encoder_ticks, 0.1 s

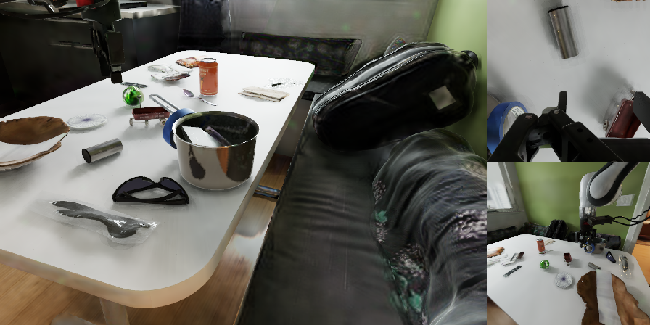R joints 17 22 -2 -113 1 136 25, 591 154 166, -2 -1 -100, 20 98 -1, 68. Camera 272 -507 356, 66 56 -50, 66 -75 4
2240,2302,2021,763,2063,3596,2328,68

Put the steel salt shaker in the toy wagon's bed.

2221,2248,2031,657,2067,3659,2248,68
